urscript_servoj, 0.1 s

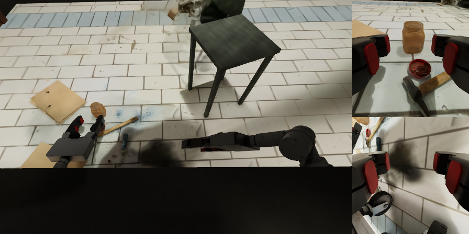R joints 98 -88 63 102 33 -77 -151, 428 -94 150, 21 61 -76, 8 -79 -61, 106. L joints -69 -62 128 -76 -73 -40 38, 628 498 82, 93 -2 -36, -2 -100 -1, 106. Torso joints 27. Base. Camera 136 -2 941, 51 0 -86, -1 -100 0
servoj([1.7103, -1.5290, 1.0940, 1.7790, 0.5738, -1.3405, -2.6337]) # right
rq_move(0) # right
servoj([-1.2050, -1.0809, 2.2374, -1.3338, -1.2688, -0.6933, 0.6637]) # left
rq_move(0) # left
set_torso([0.027])
set_base([0.000, 0.000, 0.0000])

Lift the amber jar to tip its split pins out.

servoj([-1.2599, -1.1121, 2.2525, -1.2570, -1.2496, -0.6879, 0.6303]) # left
set_base([0.000, 0.000, 0.0019])
